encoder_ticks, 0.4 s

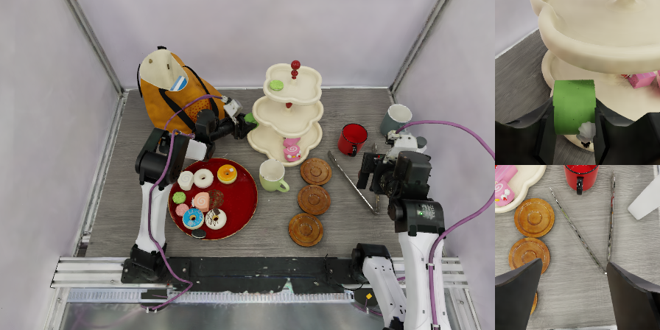R joints -5 37 51 -49 0 0, 213 -320 233, 82 -7 -57, -8 -100 0, 71. L joints -19 132 72 57 39 3, 509 18 91, 53 -85 -5, -85 -53 0, 32. Camera -176 13 961, 50 2 -87, 1 -100 -2
1987,2470,2626,1493,2048,2051,71,1829,3552,2864,2696,2489,2078,32

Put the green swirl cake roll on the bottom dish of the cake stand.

1987,2470,2626,1493,2048,2051,72,1790,3665,2967,2699,2441,2072,16
